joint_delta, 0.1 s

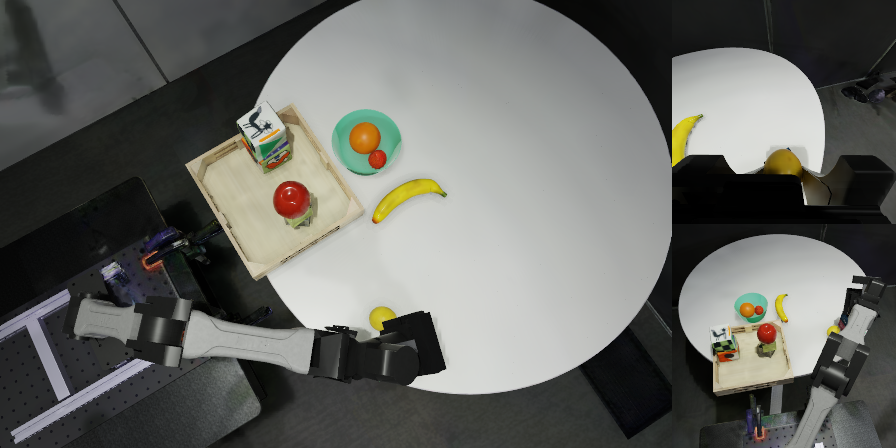R joints -37 140 120 -19 -18 -14, 528 -349 138, 77 -20 -60, -25 -97 -1, 52. Camera 394 -290 1123, 11 21 -97, 87 -49 -1

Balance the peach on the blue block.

R503501490524501504495
